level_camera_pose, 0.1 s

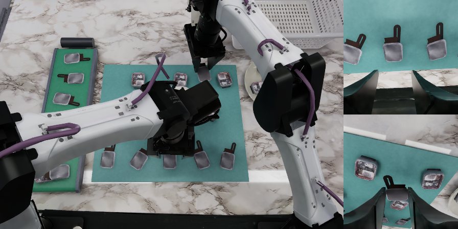R 91 639 428, -8 99 13, 97 4 23, 34. L 5 640 180, 3 99 16, 100 -3 -3, 52. Camera 704, 1 92 40, 100 -1 0
R523660357492599513597504523034 L501660295503599516600497497052

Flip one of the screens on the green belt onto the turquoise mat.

R524662358494599512598503522023 L501663295498599516600501502052
